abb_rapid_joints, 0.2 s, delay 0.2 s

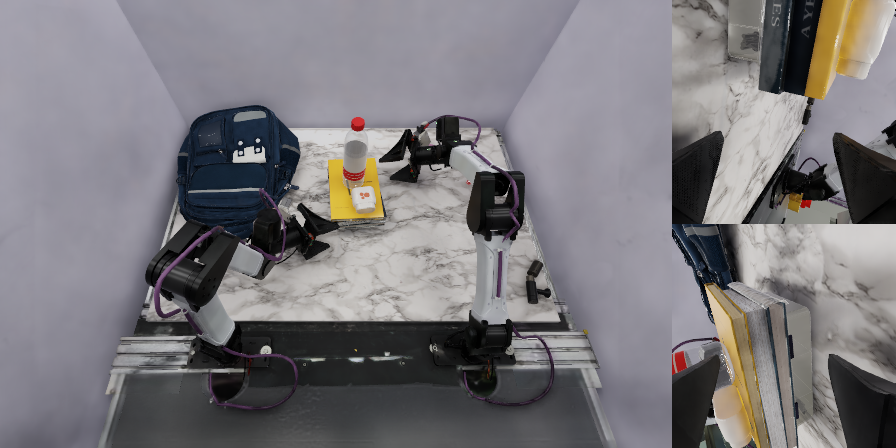R joints 2 141 113 -25 -55 35, 535 -134 77, 32 83 -45, -4 -47 -88, 89. L joints -22 100 26 52 32 -76, 299 57 68, 53 -78 -34, 17 -30 94, 89. Camera -111 43 853, 49 -1 -87, -1 -100 0
T_ROB_R: MoveAbsJ [2.1,141.4,113.2,-24.8,-54.7,34.8], vmax, fine, tool0;
T_ROB_R: g_MoveTo 89.0;
T_ROB_L: MoveAbsJ [-22.5,100.1,25.6,51.7,31.6,-76.0], vmax, fine, tool0;
T_ROB_L: g_MoveTo 89.0;

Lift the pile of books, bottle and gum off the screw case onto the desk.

T_ROB_R: MoveAbsJ [2.1,144.4,115.3,-23.2,-59.0,37.1], vmax, fine, tool0;
T_ROB_L: MoveAbsJ [-22.8,102.7,25.4,56.2,34.0,-78.5], vmax, fine, tool0;
